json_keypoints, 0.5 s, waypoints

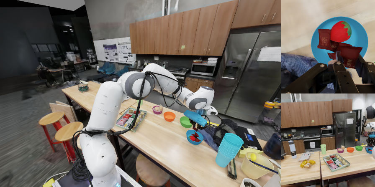R 530 -383 118, 1 0 -100, 46 89 1, 24. Camera -127 -335 701, 75 49 -44, 52 -85 -5
{"arm": {"points": [528.6, -383.9, 237.9, 520.4, -402.9, 117.7, 540.4, -364.0, 118.1]}}

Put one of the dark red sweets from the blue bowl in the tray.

{"arm": {"points": [553.1, -185.8, 238.3, 550.1, -195.2, 118.3, 555.7, -176.0, 118.3]}}
